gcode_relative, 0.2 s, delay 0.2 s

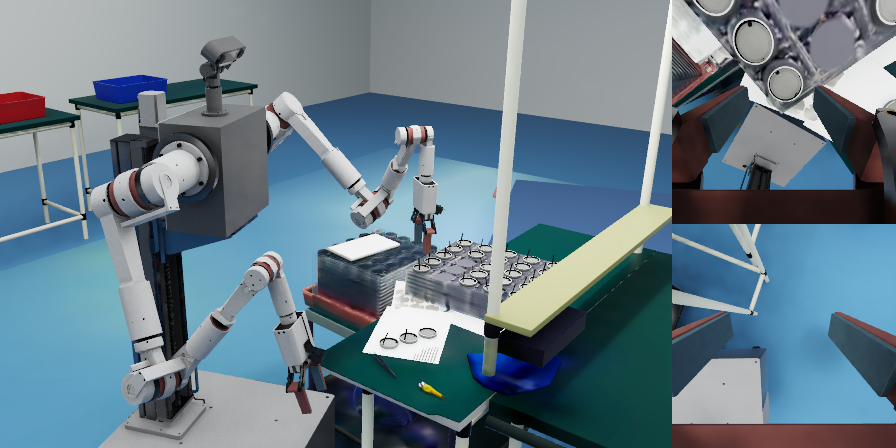R 454 -399 28, 28 1 -96, -2 -100 -2, 78. L 546 243 146, -1 0 -100, 53 -85 0, 58. Base. Camera 899 -1635 902, -29 89 -34, 95 31 0

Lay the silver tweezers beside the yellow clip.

T2 G91 G1 X1.9 Y-0.8 Z6.6 A-0.1 B-0.5 C0.1 S58.3
